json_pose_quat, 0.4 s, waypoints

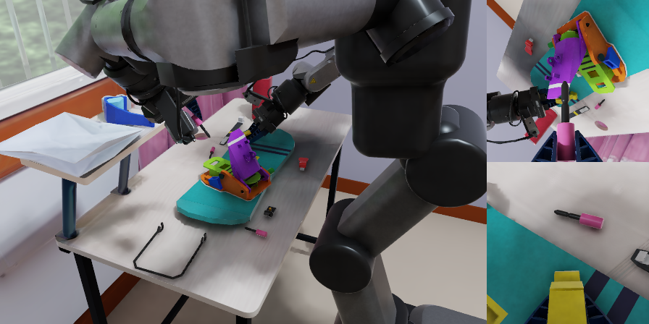R 382 -199 37, 56 48 -68, 64 -77 -1, 20. L 330 172 275, -16 -65 -74, 68 47 -57, 12. Camera -64 816 601, 35 -79 -50, -91 -41 0
{"right": {"position": [0.382, -0.199, 0.037], "rotation": [0.140, -0.861, -0.312, -0.378], "gripper": 0.020}, "left": {"position": [0.330, 0.172, 0.275], "rotation": [0.059, 0.373, 0.854, -0.357], "gripper": 0.012}}

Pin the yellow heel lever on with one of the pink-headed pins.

{"right": {"position": [0.378, -0.201, 0.062], "rotation": [0.140, -0.860, -0.316, -0.376], "gripper": 0.000}, "left": {"position": [0.325, 0.158, 0.250], "rotation": [0.068, 0.245, 0.887, -0.386], "gripper": 0.000}}
